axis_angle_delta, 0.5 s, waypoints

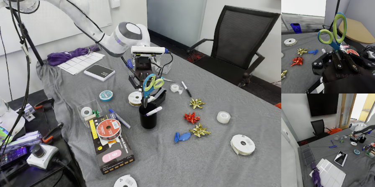R 545 -316 186, -47 -77 -44, -88 45 15, 21. Camera 272 -725 628, 39 64 -66, 82 -56 -6

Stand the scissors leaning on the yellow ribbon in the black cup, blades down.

position: 0.2 0.8 -4.4; rotation: 0.76 -0.42 -0.49 1.2; gripper: 0.0
